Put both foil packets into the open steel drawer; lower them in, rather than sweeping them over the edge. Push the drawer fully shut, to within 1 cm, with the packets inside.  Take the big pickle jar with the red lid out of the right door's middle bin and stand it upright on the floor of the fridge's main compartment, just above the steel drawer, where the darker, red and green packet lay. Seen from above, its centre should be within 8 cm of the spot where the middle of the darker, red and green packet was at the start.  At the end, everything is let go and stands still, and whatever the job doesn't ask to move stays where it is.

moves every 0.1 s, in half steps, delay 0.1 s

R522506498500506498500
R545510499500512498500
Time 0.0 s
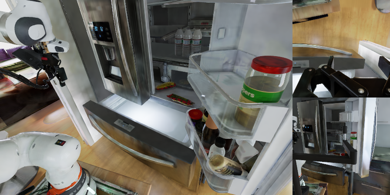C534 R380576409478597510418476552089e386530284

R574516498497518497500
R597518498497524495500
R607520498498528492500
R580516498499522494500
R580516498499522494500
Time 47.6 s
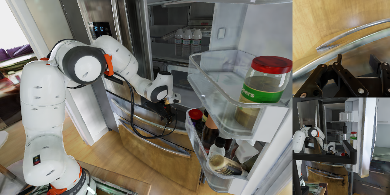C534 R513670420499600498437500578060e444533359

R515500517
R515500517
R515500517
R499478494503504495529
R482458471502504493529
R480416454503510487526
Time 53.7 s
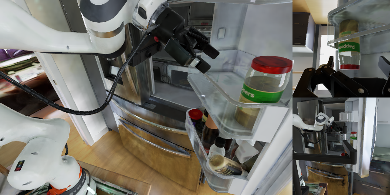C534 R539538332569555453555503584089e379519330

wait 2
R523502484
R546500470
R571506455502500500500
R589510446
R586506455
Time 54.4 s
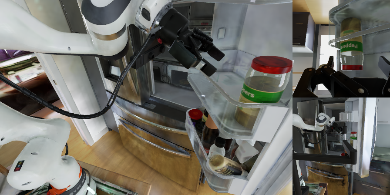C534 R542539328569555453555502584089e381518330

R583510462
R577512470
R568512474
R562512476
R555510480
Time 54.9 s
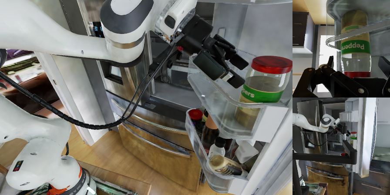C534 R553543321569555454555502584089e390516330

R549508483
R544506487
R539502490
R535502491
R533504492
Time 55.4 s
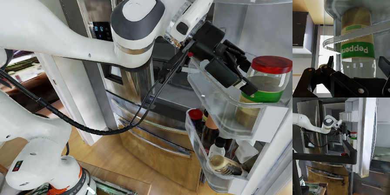C534 R557546318569556454554502584089e395516330

R533506492
R533508492
R529504493
R528500495
R524496496
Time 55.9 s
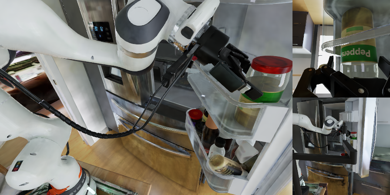C534 R559548317569556454554503584089e397515330

R522494498
R522494498
R522494498
R520496499
R515498500
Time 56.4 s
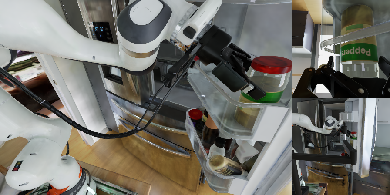C534 R561548317569555454554503584089e398515330

R509500502
hold
hold
R497500503
R495500503
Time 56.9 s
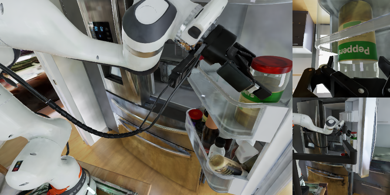C534 R563548317569555453555502584089e400515330

R494500501
R496500499
R496500499
R496500499
R496500499
R496500499
R496500499
R496500499
R496500499
R496500499
R496502499
R496502499
R496502499
R496504499
R496506499500502500460
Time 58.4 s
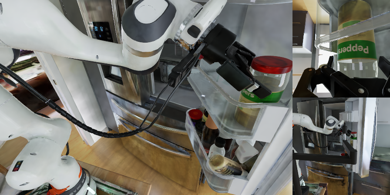C534 R563547317570555454555501584089e400515330

R496508499500502500460
R496506499500502500460
R498504499500502500460
R498502499500502500460
R498502499502502500460
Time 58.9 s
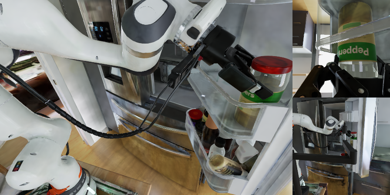C534 R562548317569555453555502584069e400515330

R498502499502502500460
hold
hold
R493486512501506496490
R486468524501510489490
R479458532504520476490
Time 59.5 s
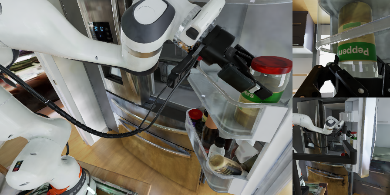C534 R562548317569554452556501583069e399515330

R473450538506526466490
R467438531506530459490
R462430520507530455490
R459420508508530450490
R455416503508528449490
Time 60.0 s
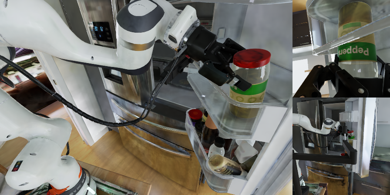C534 R557544323570544443568484571069e395516332

R451416500509528448490
R447416501510528450490
R443418502512526449490
R441418503512526449490
R435418502512522449490
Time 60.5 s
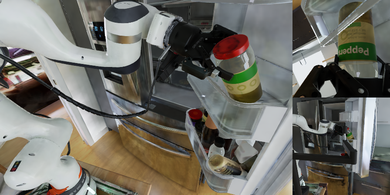C534 R549535324569529434571457555069e387517335

R430416501512522449490
R424414501511516454490
R420412502509514461490
R413412508503510472490
R409412515502508483490
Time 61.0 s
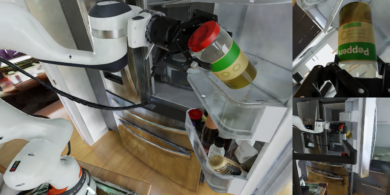C534 R537526324567518428563435542069e377520337

R420424518500504492490
R428448543498494507490
R438470565493486520490
R447482569490484525490
R456492579487478530490
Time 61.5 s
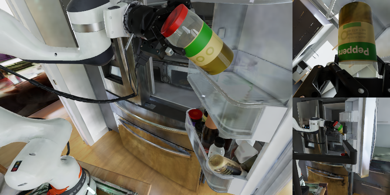C534 R525519330567517428562434543069e367524336

R464500584484474533490
R472498569487478528490
R473500573485476531490
R472502577484474533490
R476496568487476528490
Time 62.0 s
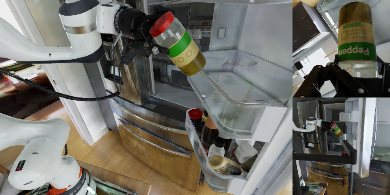C534 R519524343573525436566449555069e362526331

R474496575485474529490
R473498579483472531490
R478494566486476526490
R478498574485474529490
R479502580483472531490
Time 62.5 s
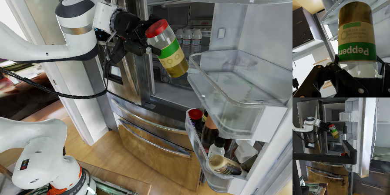C534 R515530355577533445564464568069e362526327

R483500572486474526490
R488504582486472526490
R494510588486470526490
R498512587486470526490
R505518592486468524490
